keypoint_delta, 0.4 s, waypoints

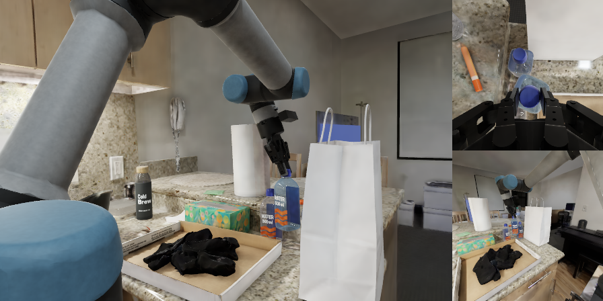R 173 113 824, 28 94 -19, -53 -1 -85, 29. Camera 366, 0 6 100, 100 3 0

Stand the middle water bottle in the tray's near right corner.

R480476481487499481517500529
